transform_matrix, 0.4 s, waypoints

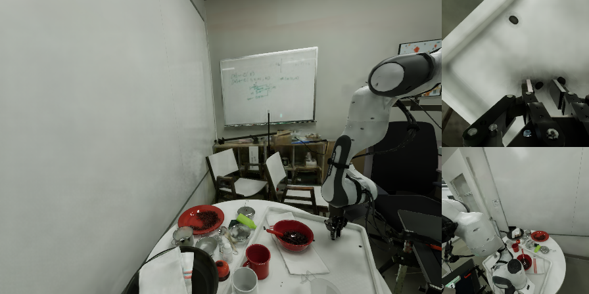R 384 -268 18, 0 0 -100, 58 81 1, 25. Camera 394 566 632, 56 -79 -24, -82 -56 -8
matrix: -0.815 0.580 0.002 0.384 0.580 0.815 0.005 -0.268 0.001 0.005 -1.000 0.018; gripper: 0.025

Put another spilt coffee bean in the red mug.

matrix: -0.816 0.579 -0.002 0.381 0.579 0.816 0.002 -0.268 0.003 0.000 -1.000 0.017; gripper: 0.000
